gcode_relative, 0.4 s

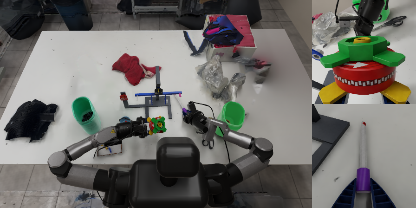R 485 -154 11, 72 34 -60, 43 -90 0, 22. L 337 57 124, 29 -90 -34, -90 -14 -41, 44. Camera -125 43 1157, 51 0 -86, -1 -100 -1

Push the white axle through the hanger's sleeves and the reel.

T1 G91 G1 X0.1 Y0.0 Z14.7 A-0.1 B0.1 C0.1 S0.0
T2 G91 G1 X0.0 Y0.0 Z0.0 A0.0 B0.0 C0.0 S19.8
